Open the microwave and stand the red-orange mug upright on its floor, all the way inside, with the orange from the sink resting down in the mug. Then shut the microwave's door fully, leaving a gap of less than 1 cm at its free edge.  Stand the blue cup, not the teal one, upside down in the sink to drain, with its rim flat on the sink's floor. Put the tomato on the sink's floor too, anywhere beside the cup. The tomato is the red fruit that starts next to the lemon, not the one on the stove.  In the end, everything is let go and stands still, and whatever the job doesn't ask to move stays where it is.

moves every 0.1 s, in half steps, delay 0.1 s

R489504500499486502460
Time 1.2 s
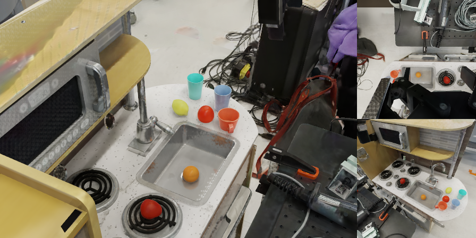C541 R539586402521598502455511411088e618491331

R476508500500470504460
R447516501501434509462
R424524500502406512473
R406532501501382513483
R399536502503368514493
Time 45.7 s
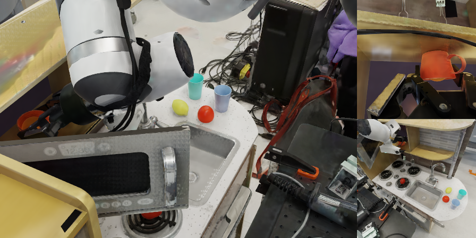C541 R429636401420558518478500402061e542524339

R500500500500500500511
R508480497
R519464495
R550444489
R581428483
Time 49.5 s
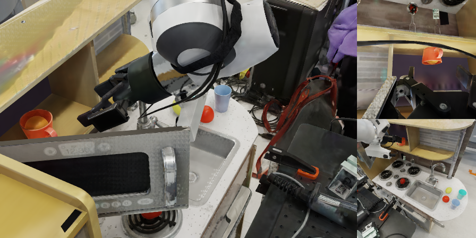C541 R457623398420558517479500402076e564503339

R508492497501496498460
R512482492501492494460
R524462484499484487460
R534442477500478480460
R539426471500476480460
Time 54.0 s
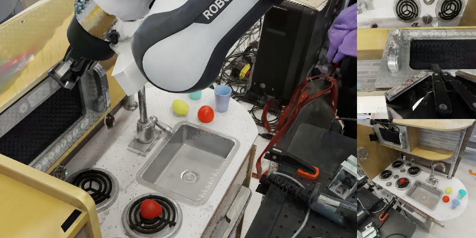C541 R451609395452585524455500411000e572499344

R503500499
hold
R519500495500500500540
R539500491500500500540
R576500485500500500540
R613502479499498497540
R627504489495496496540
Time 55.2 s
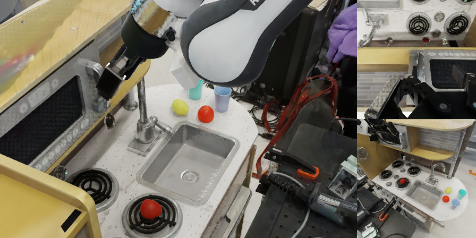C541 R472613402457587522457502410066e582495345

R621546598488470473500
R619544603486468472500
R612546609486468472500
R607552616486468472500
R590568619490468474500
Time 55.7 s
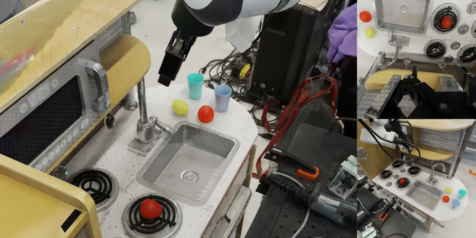C541 R495621422471595512471503404066e583495351

R574582621491468476500e434546576
R549602624492468479500e417566591
R533618625491468481500
R521628629493466482500
R512632629492466483500
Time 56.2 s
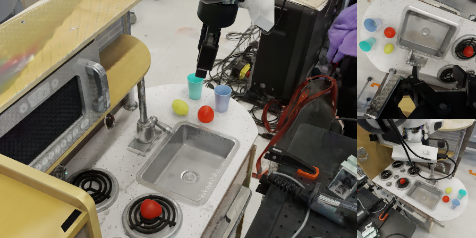C541 R510636446486599506487504401066e573504363

R507632629493466486500
R507632631492466488500
R507626629492468488500
R506620627492468488500
R502598606493472491500
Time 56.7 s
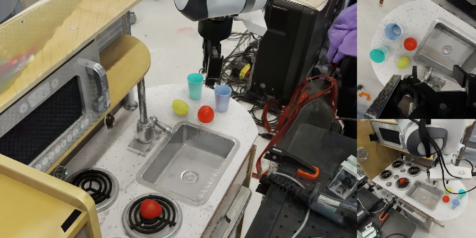C541 R516658470497600503505503400066e560524381

R499576584494478493500
R491546551494484498500
R489520526493488501500
R490504509492490503500
R493496501492492503500
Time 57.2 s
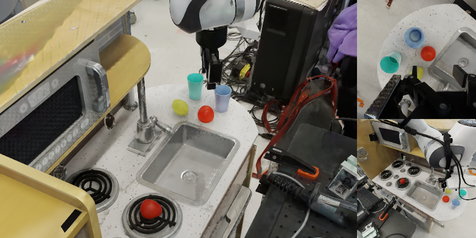C541 R516671482502600503513503401066e556539391

R497494497492494503500
R500496496492494503500
R500498496495496502500
hold
hold
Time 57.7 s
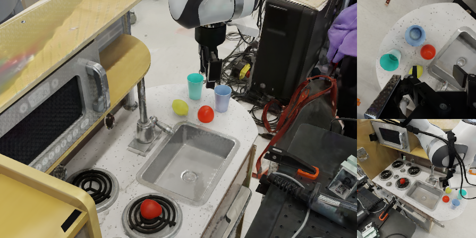C541 R516670483501600501516501401066e557540392

R498500495
hold
hold
hold
hold
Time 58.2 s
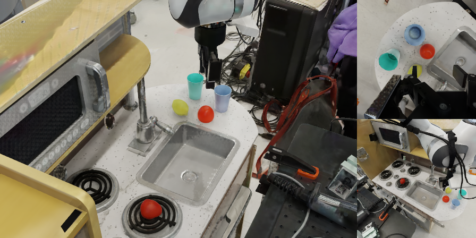C541 R516670482500600500517500401066e557541392

R501520498
R501540498499500502500
R499580497497498501500
R498614499
R495628507
R492630514
R488614517504500506500
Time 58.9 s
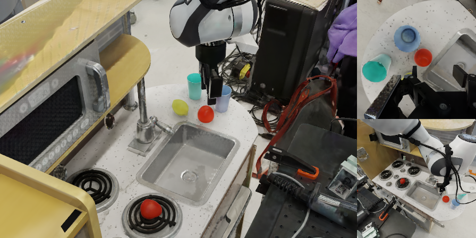C541 R517684479502600497518496402066e556548395

R485594520504500506500
R484568522506500507500
R486548522506502507500
R487532516504502506500
R487520514504502506500
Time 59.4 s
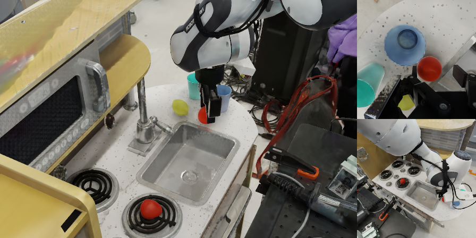C541 R517698479502600497518496402066e556559398

R487512514504502506500
R490510513504502506500
R491508511504502506500
R492510509504502506500
R494510508
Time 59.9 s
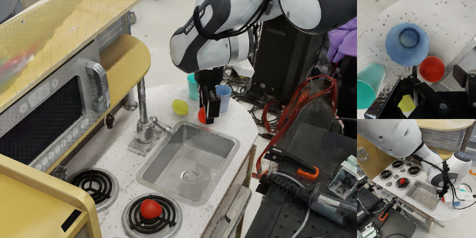C541 R516699480501600497518497402066e556561398

R495508507
R498504504
hold
hold
hold
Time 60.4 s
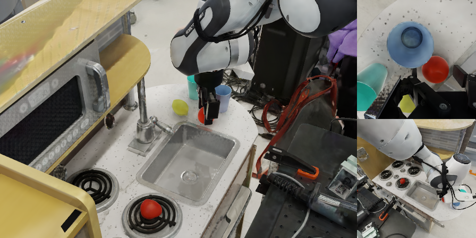C541 R516700481499600499518499402066e556562398

hold
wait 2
R501498498500500500460
R501498498500500500460
R501498498500500500460
R501498498500500500460
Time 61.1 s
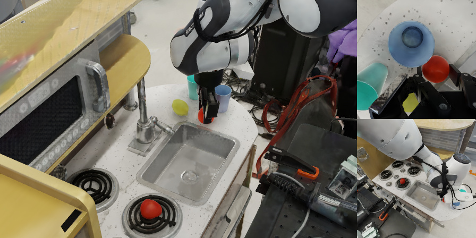C541 R515700481499600499518499402048e556562398

R501500498500500500460
R501500498500500500460
R501500498500500500460
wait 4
R502482496
R503466497
R501438478498496499490
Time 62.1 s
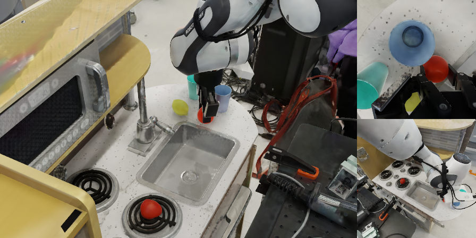C541 R515700482499600499518499402043e556561398

R498414458498490499490
R493418414499482497490
R491428374499474497490
R493472355500474496490
R499510351500476496490
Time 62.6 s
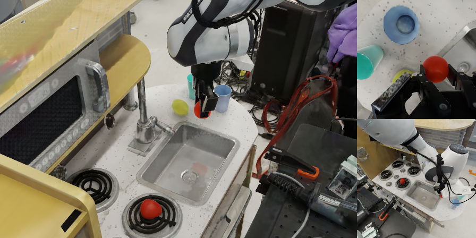C541 R512690473497600499526500403043e555551395

R508558375501484494490
R512594401500490496490
R512608436502496496490
R510616463
R506604487
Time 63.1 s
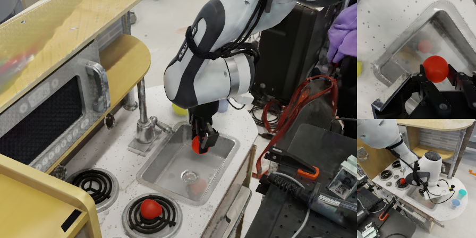C541 R511702452498600498535498406043e551549390

R498588504
R490562513
R488542519
R486524518e506532511
R488512519
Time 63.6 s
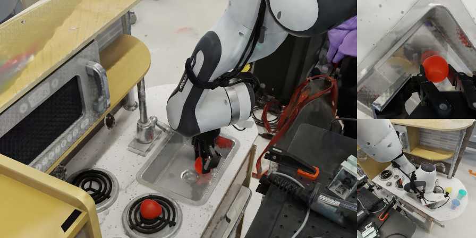C541 R513715449500600498535498406043e549559391

R491508516
R495506517
R496508514
R497508512
R498508510
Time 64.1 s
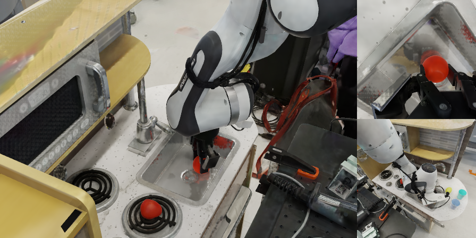C541 R512715450498600498535499406043e550560392

R499508506
R498506504
hold
hold
hold
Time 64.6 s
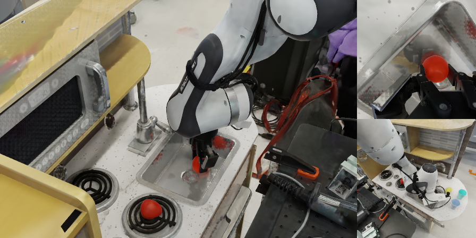C541 R511716451499600499535500406043e550561393

hold
hold
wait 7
R502498496498500499534
R501498498498500499534
R503498499498500499534
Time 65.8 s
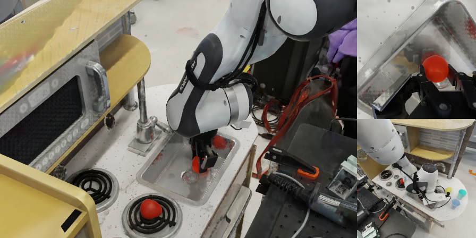C541 R511717451499600499534499406047e550561393

R501496503500500500525
R500478504502500501515
R500460504502500501505
R500416504
R501376503
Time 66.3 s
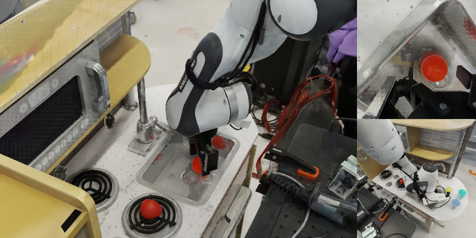C541 R511715451499600498534499406076e550560392

R514354508508490491500
R525344513513480484500
R537366525526462470500
R544392534536448461500
R549416547546440454500
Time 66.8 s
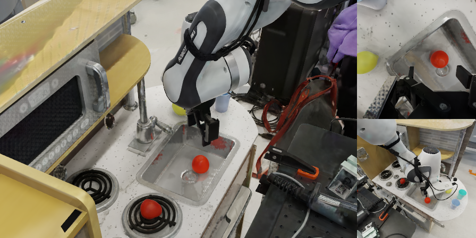C541 R511694459506600508546504412076e549546386

R550432556549434451500
R545438567553430453500
R541442576555428454500
R538448579554430456500
R533450580553430458500
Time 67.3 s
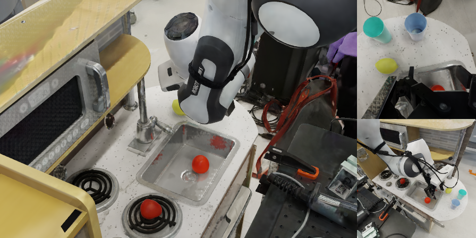C541 R520681471525587543580506441076e538546369

R524460565543442466500e452580420
R517468551533452473500e463574438
R509478530521470487500
R501484518513482495500
R497486507506490501500
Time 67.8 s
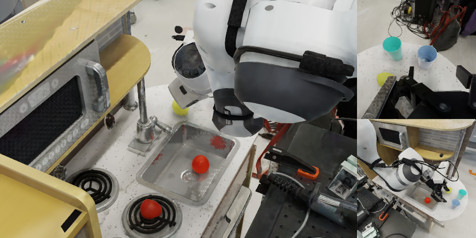C541 R525676481525570567595498468076e530558357

R493486501503494503500
R492486499502496505500
R492486499502496505500
R495490496
R501494494
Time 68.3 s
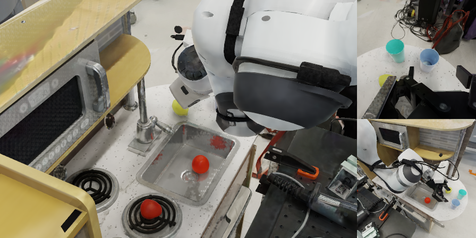C541 R524675482522568570596499471076e530559356

R501498494
R502498494
hold
hold
hold
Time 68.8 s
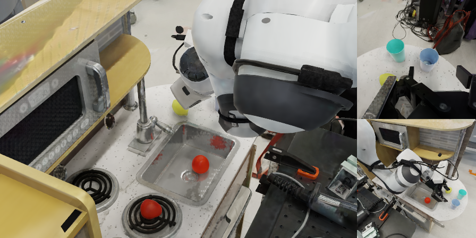C541 R524675481522568570596499471076e530560356

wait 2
R502522510
R507544518
R514578539
R518610560
R515614576
R513610582
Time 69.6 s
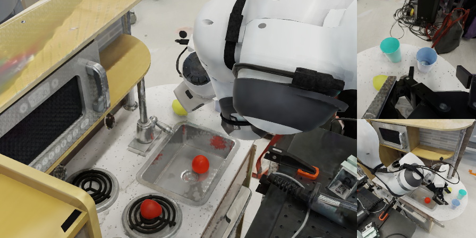C541 R527681484523568569595499470076e530563359

R505590570
R496570555
R489550536
R486538522
R486532512
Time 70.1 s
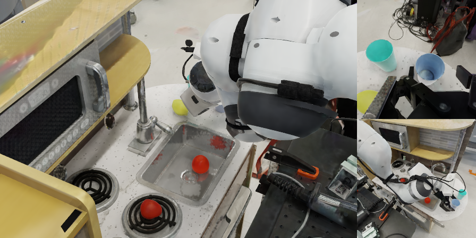C541 R530690494523568570596499471076e533574368

R490530509
R494528508
R499526508
R501520507
R500510504
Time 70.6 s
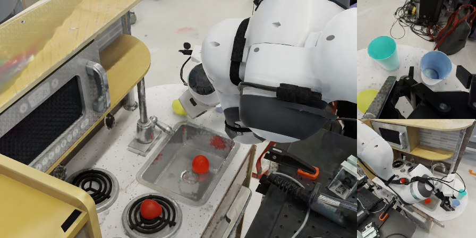C541 R529693494521568570596499471076e534577369

hold
hold
R499494497
R502496496
R503496497
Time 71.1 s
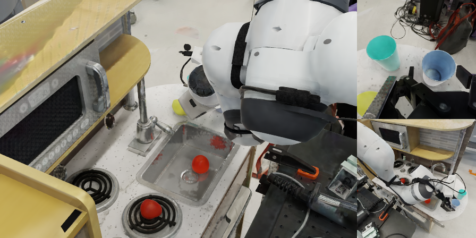C541 R528695495521568570596500471076e534578370

R503496497
R503496497
R503496497
R502496496
R502496496
R502496496
R502496496
R502496496
R502496496
R502496496
R502496496
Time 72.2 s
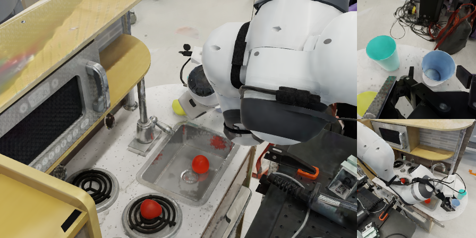C541 R528695495521568570596500471076e534578370

R503498497
hold
hold
hold
hold
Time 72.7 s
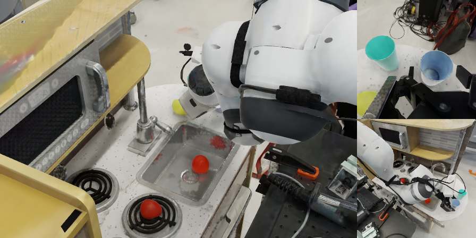C541 R529694495522568570596499471076e534578370

R497500501500500500460
R497500501500500500460
R497500501500500500460
R500500500500500500460
R500502500500500500460
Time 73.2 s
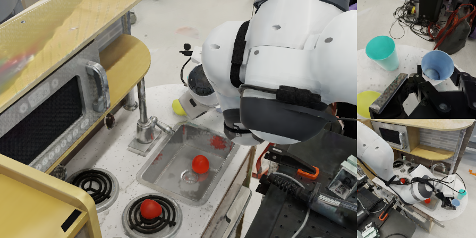C541 R529694495522568570596499471049e534578370

R500502500500500500460
R500502500500500500460
R500502500500500500460
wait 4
R500488500497500501490
R501474498
R501462492485506509490
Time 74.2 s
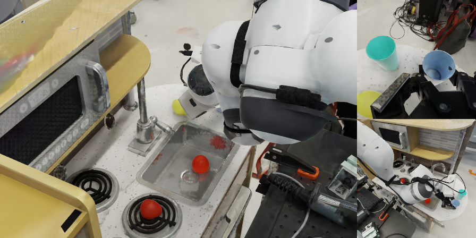C541 R529694495522568570596499471046e535576371

R504454486471510516490
R505464478456514527490
R506470476444516535490
R505474478440516539490
R506472481439516541490
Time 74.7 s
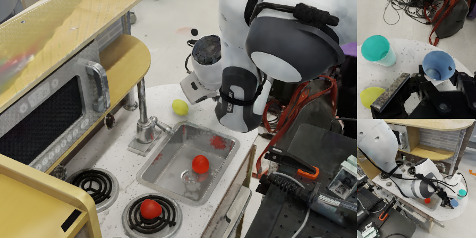C541 R529692490519583552593503462046e543561382

R507476479441516542490
R508484477439516541490
R512496472433520545490
R512508472429524548490
R514516473423528552490
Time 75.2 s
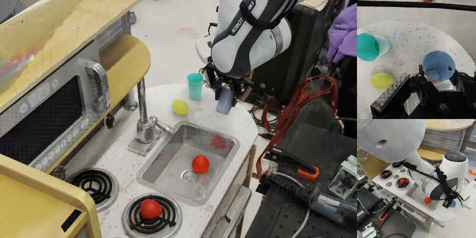C541 R529688483498599510586507449046e573545405

R515522476419530552490
R512538481421532551490
R509554489427532549490e598664551
R506580501446526535490e563670536
R506598507463520525490
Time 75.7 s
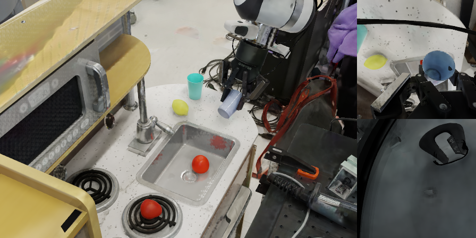C541 R531685474467587464576502435046e597554415

R505596513479516513490
R503584514489512504490
R506562516494508499490
R511544516497506497490
R517536516498506495490
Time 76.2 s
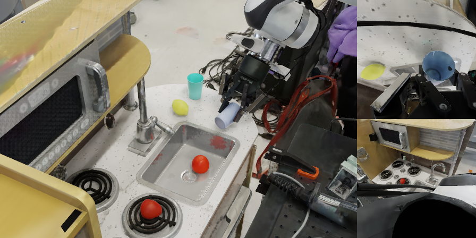C541 R530694474456578456572501430046e601570417

R520534513499504493490
R522536509499504493490
R521538507499504493490
R521538507499504493490
R517530505499504493490
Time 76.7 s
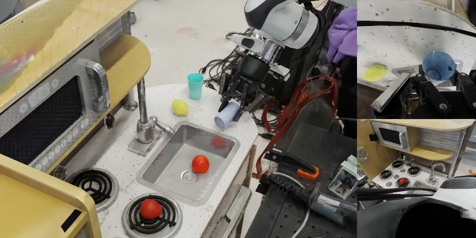C541 R530696475455578456571501430046e601572417

R511516505
R505504504
R504502502
hold
hold
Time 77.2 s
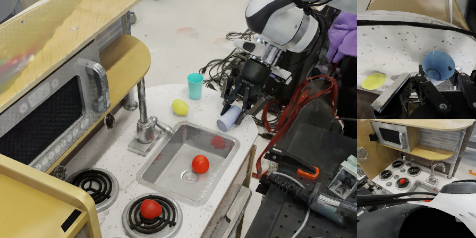C541 R531698476456578456571500429046e600575417

hold
hold
R503502499501500498524
R503500499503500499524
R503500499503500499524
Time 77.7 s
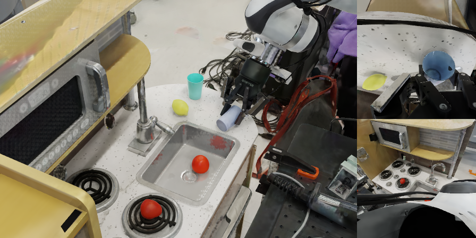C541 R532699476456578456570499429050e600575417

R500498500502500501516
R498496499506500496507
R499494497510500491500
R500486496523498477500
R502476494535498465500
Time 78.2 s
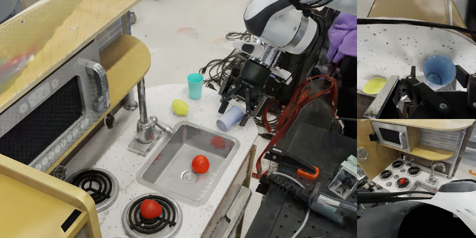C541 R532700477458581459570500428070e598573417

R505468489546498450500
R506460481554498440500
R509462473556498435500
R511464470556498437500
R513468469553500442500
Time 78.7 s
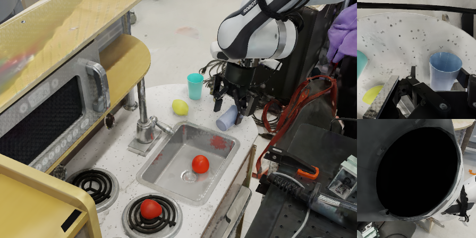C541 R530700479488598488571500429071e583558412

R516474474551502448500
R517480477549502451500
R515486480546502454500
R513492484548502453500
R512498488549502451500
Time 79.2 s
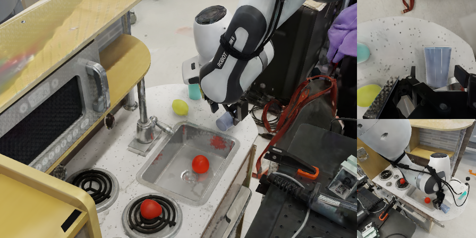C541 R529696476522595521571499430071e555551394

R512512492553502449500
R515522496555502443500
R517526501547502451500
R513528510542500459500
R514526517526502474500
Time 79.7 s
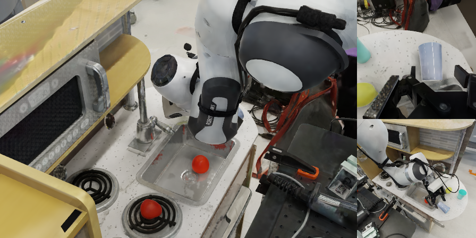C541 R529695473548574548571499430071e535561371

R520520519515502485500e496552498
R520516519506504492500
R520510513502506494500
R518510508499506497500
R518512503497506497500
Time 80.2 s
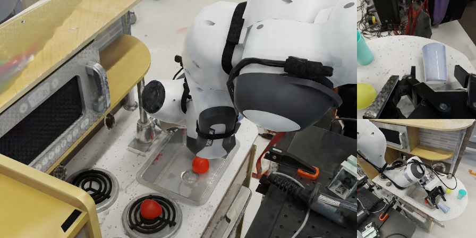C541 R529696475552565556572501431071e532569366

R515516500497506497500
R509516495
R502514494
R498508495
R497502497
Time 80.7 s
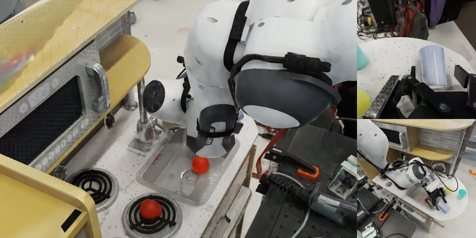C541 R532697475555564554570499429071e533570368

hold
hold
hold
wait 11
R503498499500500500460
R503498499500500500460
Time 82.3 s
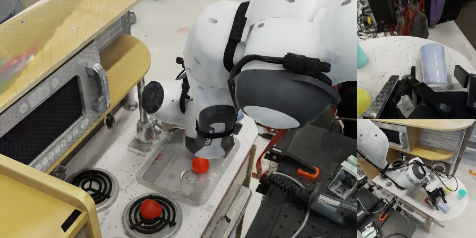C541 R531698475555564553570499429068e533570368

R503498499500500500460
R503498499500500500460
R503498499500500500460
R501498498499500502460
R501498498499498502460
